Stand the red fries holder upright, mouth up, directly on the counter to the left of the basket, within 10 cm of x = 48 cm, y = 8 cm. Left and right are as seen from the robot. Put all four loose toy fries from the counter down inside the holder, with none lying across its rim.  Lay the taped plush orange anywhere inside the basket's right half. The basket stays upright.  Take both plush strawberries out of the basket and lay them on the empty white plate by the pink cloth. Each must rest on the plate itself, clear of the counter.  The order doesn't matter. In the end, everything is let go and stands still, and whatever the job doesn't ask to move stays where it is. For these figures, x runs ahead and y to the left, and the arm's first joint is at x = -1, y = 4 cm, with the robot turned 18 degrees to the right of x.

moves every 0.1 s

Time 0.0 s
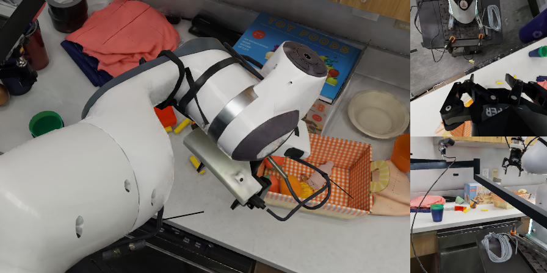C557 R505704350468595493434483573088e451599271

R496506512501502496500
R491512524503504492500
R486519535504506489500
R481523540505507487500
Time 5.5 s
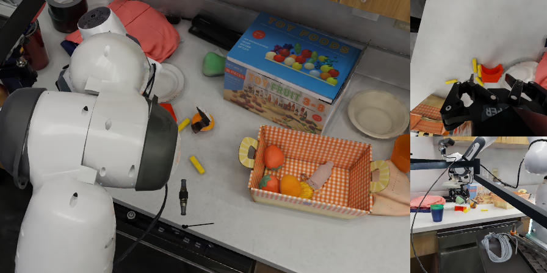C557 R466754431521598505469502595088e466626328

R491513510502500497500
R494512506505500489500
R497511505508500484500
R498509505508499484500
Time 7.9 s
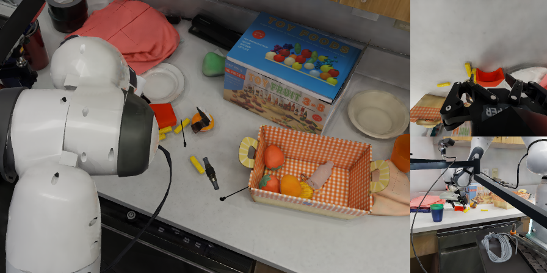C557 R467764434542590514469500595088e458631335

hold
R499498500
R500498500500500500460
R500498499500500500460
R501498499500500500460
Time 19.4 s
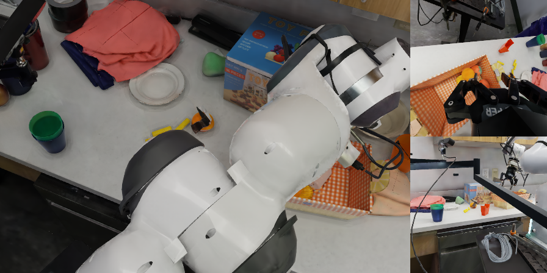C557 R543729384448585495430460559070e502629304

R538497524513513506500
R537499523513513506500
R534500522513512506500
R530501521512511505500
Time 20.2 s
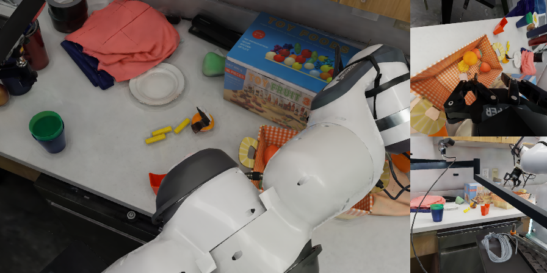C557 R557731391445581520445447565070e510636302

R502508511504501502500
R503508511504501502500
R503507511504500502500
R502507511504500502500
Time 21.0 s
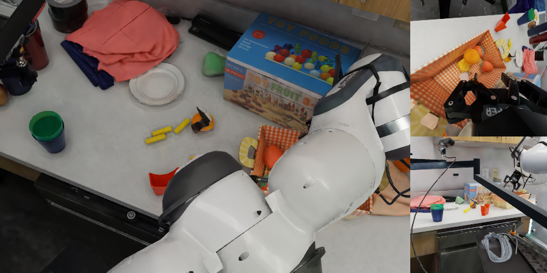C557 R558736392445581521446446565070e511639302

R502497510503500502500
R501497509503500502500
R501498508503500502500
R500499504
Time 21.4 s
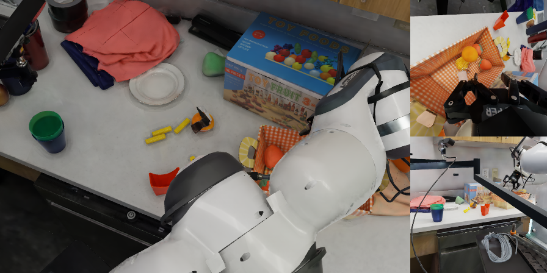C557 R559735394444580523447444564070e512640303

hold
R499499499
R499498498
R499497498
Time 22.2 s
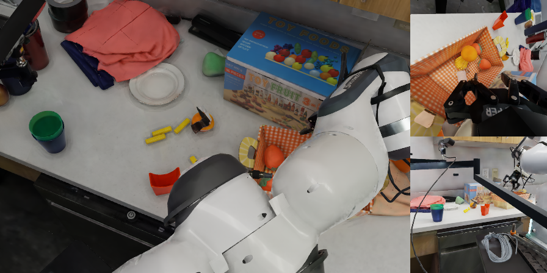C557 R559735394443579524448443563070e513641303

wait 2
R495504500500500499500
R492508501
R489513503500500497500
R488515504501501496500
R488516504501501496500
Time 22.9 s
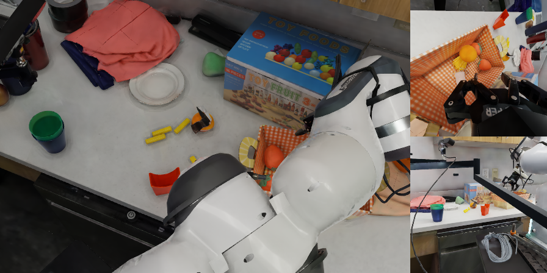C557 R556738396443579525447442562070e513641303

R487515502501501496500
R487513501500501495500
R488512501500501495500
R487512500500501495500
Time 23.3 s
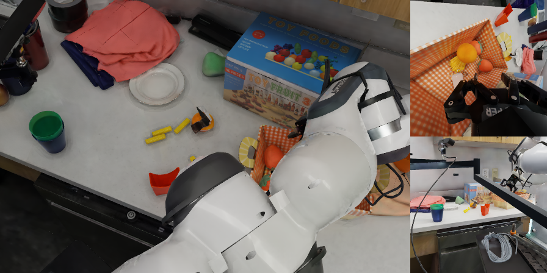C557 R553743397444579526447442562070e512641303

R487512501500501495500
R485515501500501495500
R484518502499501496500
R483521503499501496500
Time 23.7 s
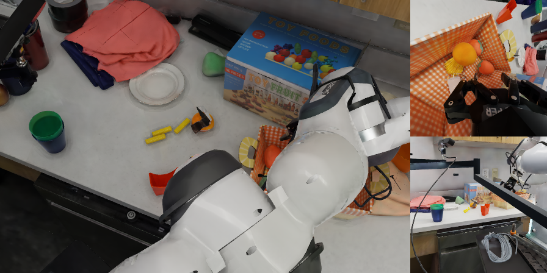C557 R549748399446580527446443562070e511640304

R483522504499501497500
R488516502499501497500
R490515502499500497500
R493515503500500497500
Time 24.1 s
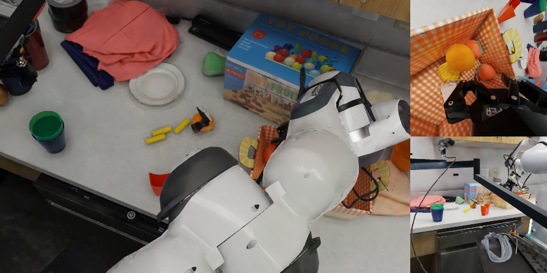C557 R545753400446580526446443562070e511640305

R493516503500501497500
R495514503500501497500
R496514503
R497513503
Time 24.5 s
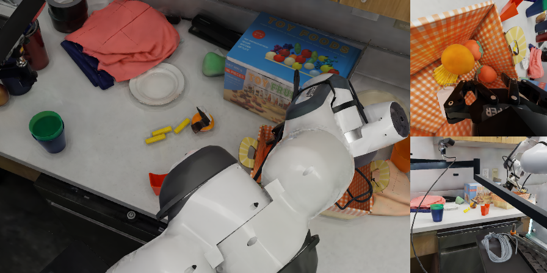C557 R542756401446580526446443562070e511640306

R497513504
R497513504
R496514504
R497512503
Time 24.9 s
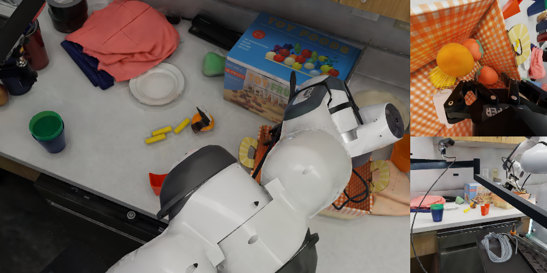C557 R541758402446580526446443562070e511641306

R499510502
R500508501
R500506501500500497460
R500506501500500497460
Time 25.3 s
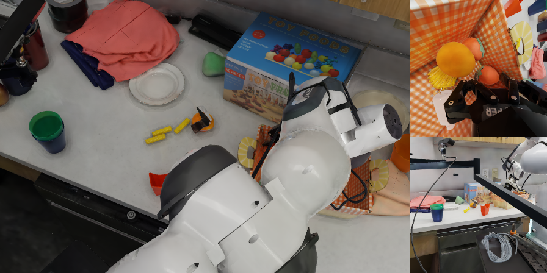C557 R541759402446580526446443562061e511641307

R500506501500500497460
R500505500500501498460
R500504499500500499460
R500502498499500499460
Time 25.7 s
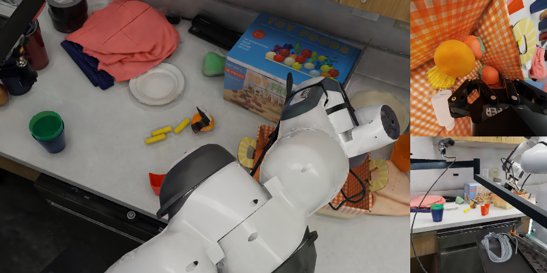C557 R541760403447581527445444562050e511641307

R500502498499500499460
R500502498
R500502498
R500502498
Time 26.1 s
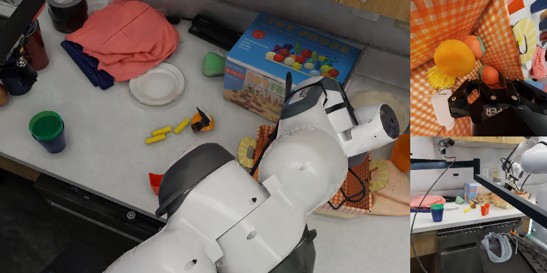C557 R541760403448581527445444562049e510641307

R500502498
R500502498
R500502498
R500502498
R500502498
R500502498
R500502498
R500502498
R500502498
R500502497
R500502497
R500502497
R500502497
R500502497
R507490494
R515478490
R522466486
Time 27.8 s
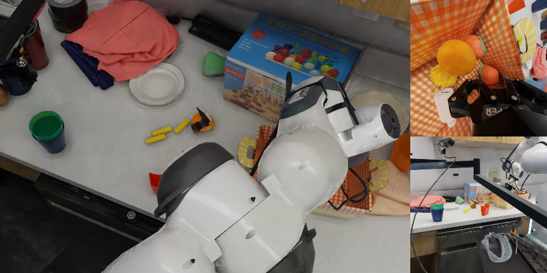C557 R543759402449582527445445563049e510640307

R526454484
R522441487
R519432490
R504427500501499501490
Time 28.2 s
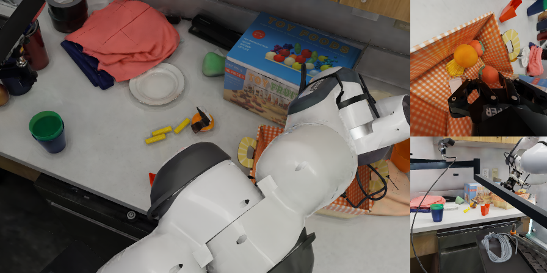C557 R549747398450583527444446562049e508635304

R490424509
R475440520500501499490
R464456525500502498490
R457472527500502498490
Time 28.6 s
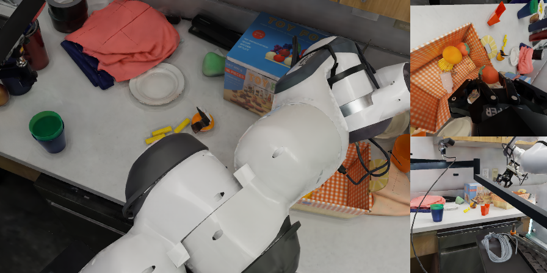C557 R544731404453583528442446561049e502628304

R466483519
R468489519500502498490
R470490521500503497490
R466490526501503496490
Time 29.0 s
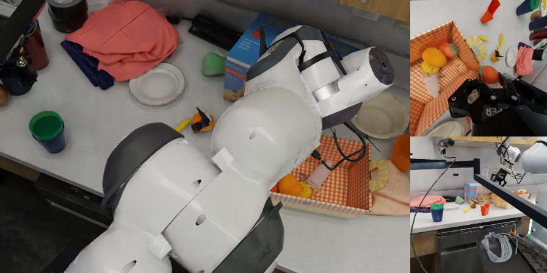C557 R534731411456585529440449562049e497625305

R471488521500503498490
R469489522500503498490
R470491523501503497490
R467493527501503496490
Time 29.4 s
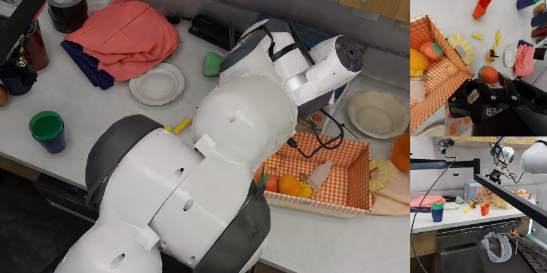C557 R525732418461587530439451562049e493623308

R473493522501502498490
R470493523501502498490
R471494525501503497490
R468495528501503497490
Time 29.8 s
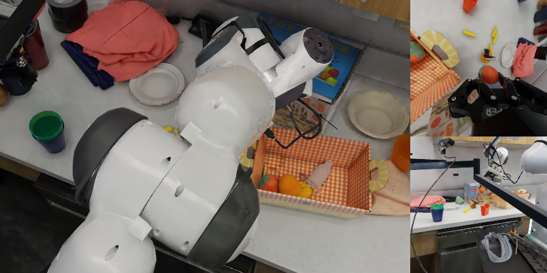C557 R517734426465588532438452562049e489623311

R473494523500502498490
R471495524500502497490
R472496526500502496490
R470499529500502495490
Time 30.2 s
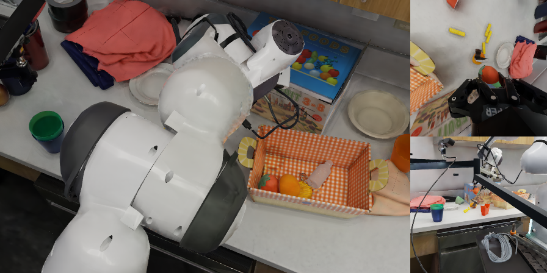C557 R507735433468589534437454563049e486623314

R476498524500502496490
R476500526500502496490
R476502528500502496490
R473505532500502495490
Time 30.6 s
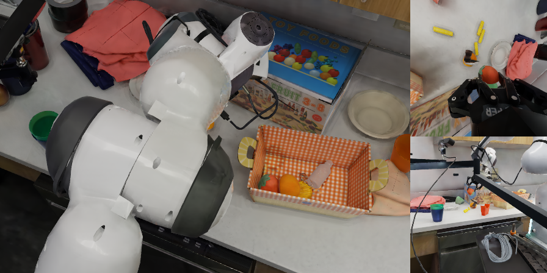C557 R498736440473590535436456563049e482623318

R479504528499501497490
R477505531500501497490
R477505534500502496490
R474505540501502496490
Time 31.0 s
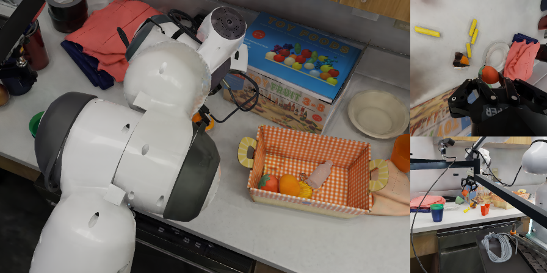C557 R490739445478591536435459563049e478624322

R479503536500502497490
R477504538500502497490
R477504540501502496490
R474505543501502496490
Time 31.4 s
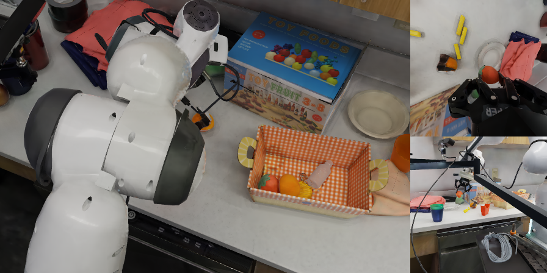C557 R481741453482591537434461564049e473627327

R479504537501502497490
R481513537501502497490
R484519536500502497490
R487523535500502498490
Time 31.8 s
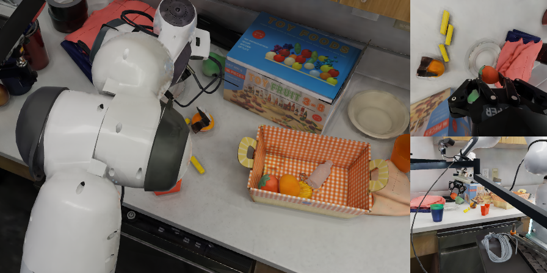C557 R473744459486592537433463564049e469632332

R491526531
R496525527
R501523523
R503518520
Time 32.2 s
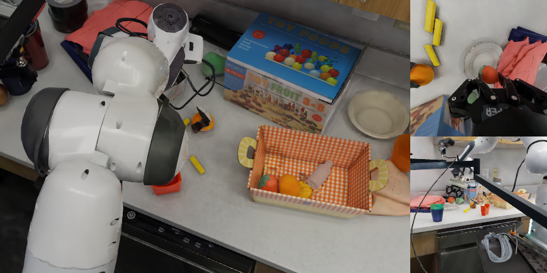C557 R471753463486592537433464564049e468638337

R503511518
R502508517
R501506516
R501506515
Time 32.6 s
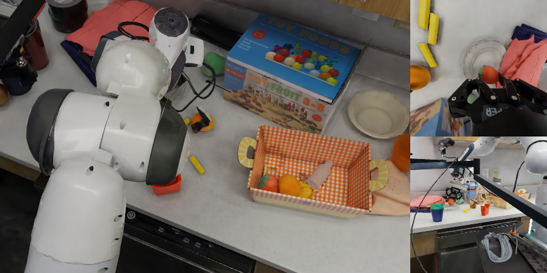C557 R471756464486592538433464564049e468641339

R501507515
R501508515
R501508515
R501505515
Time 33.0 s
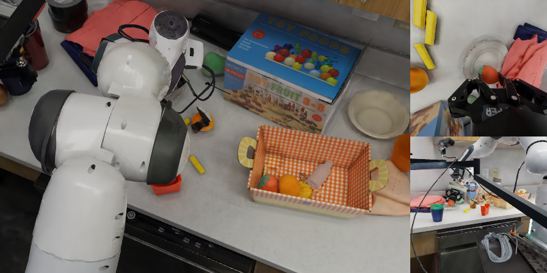C557 R471758465486592537433464565049e468642340

R501503515
R502500514
R502499513
R502499513
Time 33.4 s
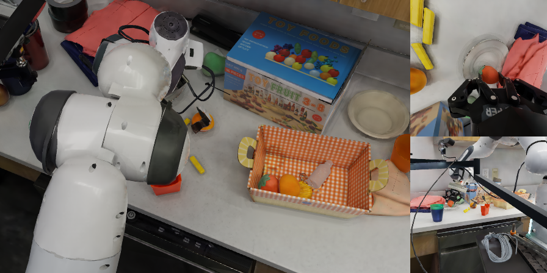C557 R471759465486592538433464564049e468643340

R502499512
R501499512
R500498509
R499497507
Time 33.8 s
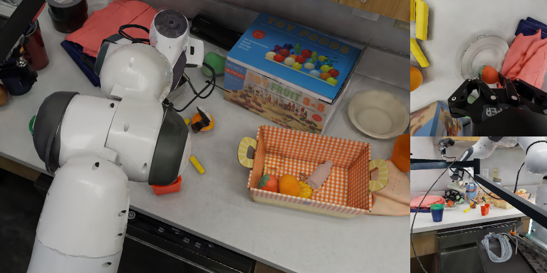C557 R472759468487592538433464565049e468645341

R499497503
R499497501
R499498499
R500499498
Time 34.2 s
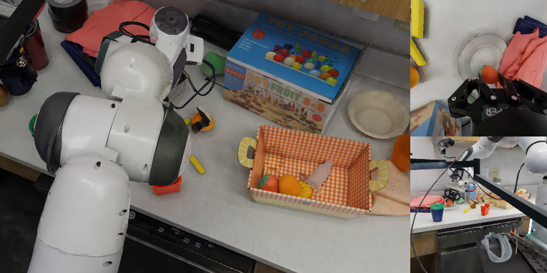C557 R471759469487592538433464565049e468646342

R500500497
R501500497
R501500497
R501500497
R500500497
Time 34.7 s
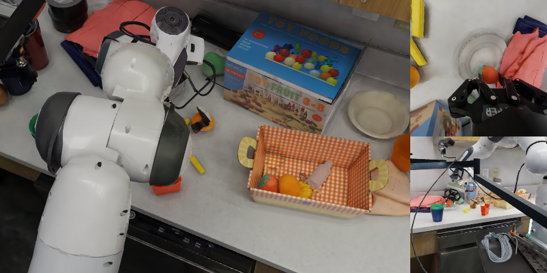C557 R471759469487592538434463565049e469646342

R499500497
R499500497
R499500497
R500500498
hold
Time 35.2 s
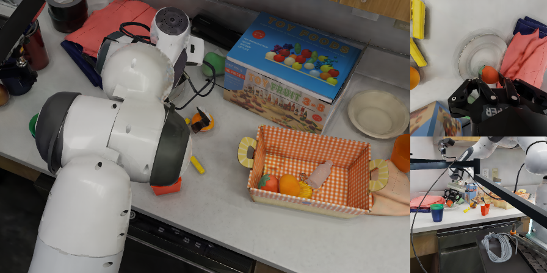C557 R471759468486592537434463565049e469646342

hold
R500498499
R500498499501500499522
R500498499501500499522
R500498499501500499522
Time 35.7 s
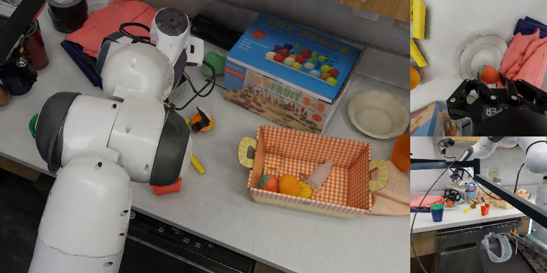C557 R471759468486592538434464565063e469646342

R500497500500500499514
R500497500
R500498500
hold
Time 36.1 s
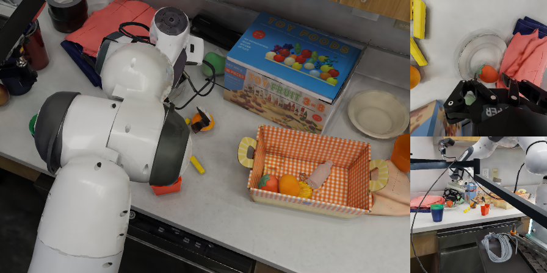C557 R471759468487592538433463565071e469645341

hold
hold
hold
hold
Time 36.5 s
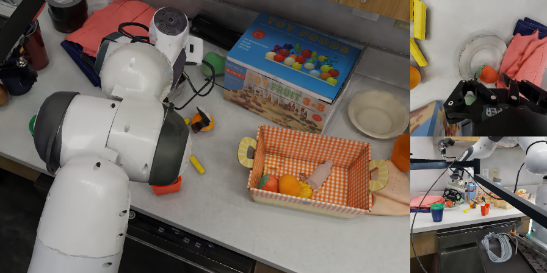C557 R471759468487592538433464565071e468645341

hold
R503486494
R505472488
R509466480500497499500
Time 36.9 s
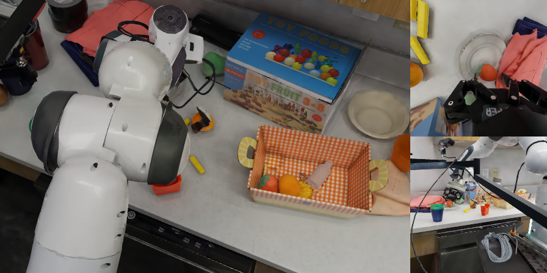C557 R472756468488592538433464565071e468643340

R513464472499493499500
R516474466498486496509
R517484463497479495509
R518493463497475493508
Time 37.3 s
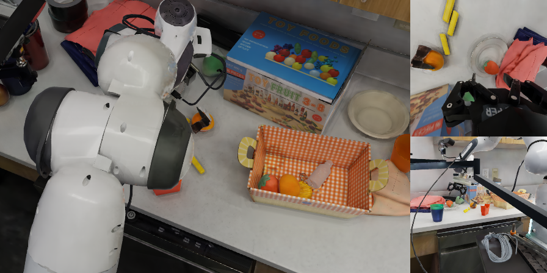C557 R478748460489593535423469556080e470634334

R518498465498473493500
R518499466498473493500
R518499467498473493500
R518497467498472492500
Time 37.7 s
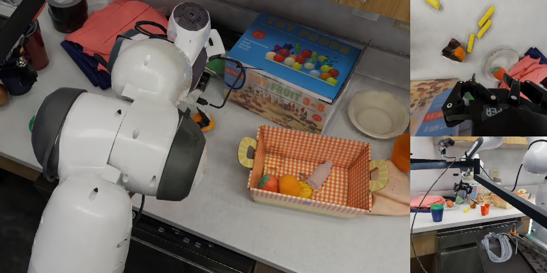C557 R484748450489595530409478535079e475630329

R518496468499472492500
R518495468499472492507
R518495467499472492507
R519495467498472492507
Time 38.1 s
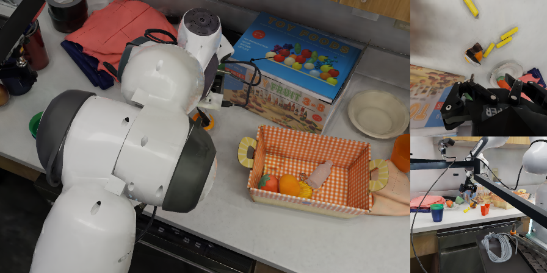C557 R491748440491596525401488510086e478627325

R519495467498473492500
R518496470498473492500
R517497472499472492500
R513509478499477494500
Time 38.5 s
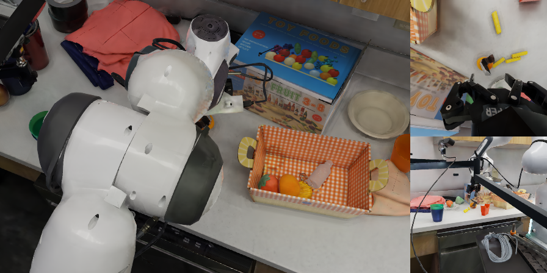C557 R498749431494598521401497484086e479624321

R509519485499482496500
R504518493500488498500
R500521503501492500500
R500522510503495501500
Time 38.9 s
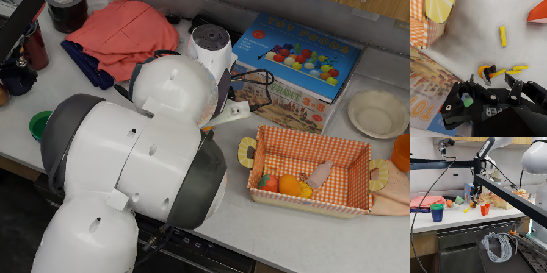C557 R499753426495598517404500474086e481624320

R500524514503497501500
R501524515503497501500
R501519515503498501500
R501516516503498501500
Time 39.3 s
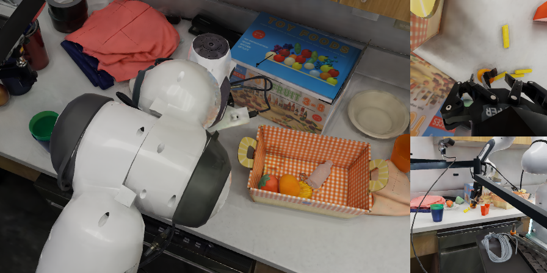C557 R498758426495598517404500473086e482626322

R502513517503498501500
R502513518503498501500
R502514518503498500500
R503515519503498500500
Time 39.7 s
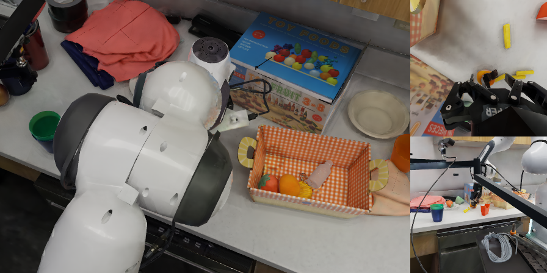C557 R498761426495598517404500472086e482627323

R503514519503499500500
R503511519
R503509519
R503507518
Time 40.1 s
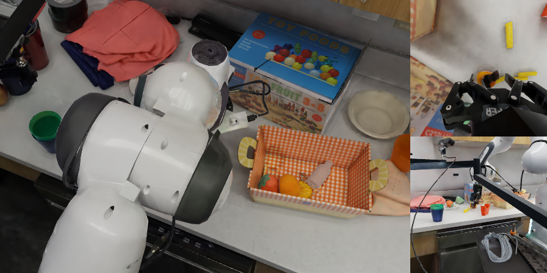C557 R498762426495598517404500472086e483629324

R503506517
R503505517
R503505517
R502505515
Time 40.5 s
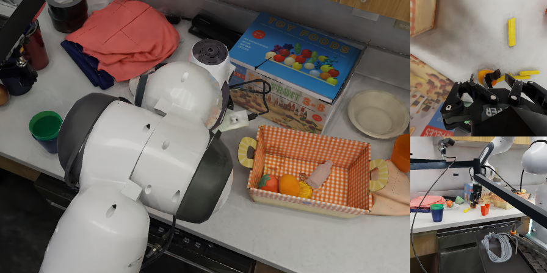C557 R499763428495598519404500472086e483630324

R501505511
R500503506
R500501503
R499498500
